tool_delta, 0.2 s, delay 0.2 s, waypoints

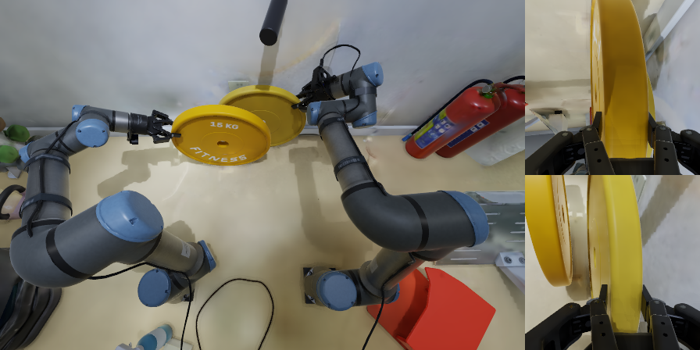R 130 682 623, -71 66 25, 18 -17 97, 37. L -357 718 514, 79 57 22, -21 -9 97, 48. Camera 1026, -1 92 40, 100 1 0

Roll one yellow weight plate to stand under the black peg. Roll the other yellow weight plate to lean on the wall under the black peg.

R468502491501502503464 L500500499500500500460
